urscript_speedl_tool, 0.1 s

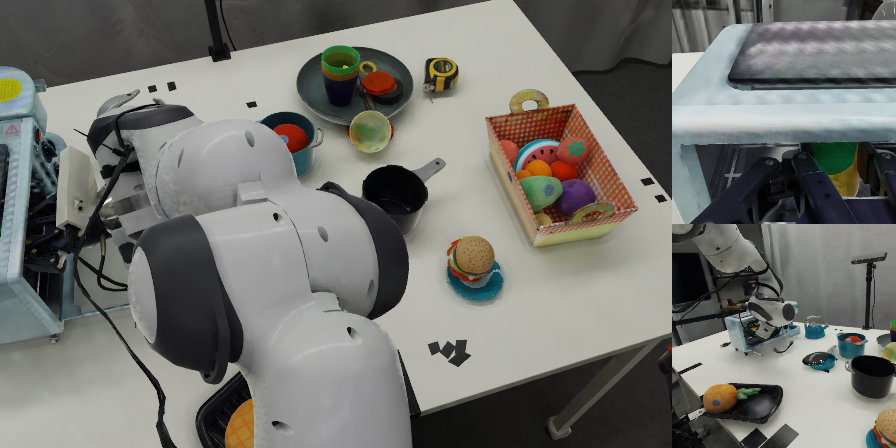R -492 777 495, -95 26 -19, -20 0 98, 34. Camera 926, 0 82 57, 100 0 0

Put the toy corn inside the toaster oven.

speedl(in_tool([0.003, 0.001, 0.004, -0.02, 0.01, 0.05]), a=5)
rq_move(255)
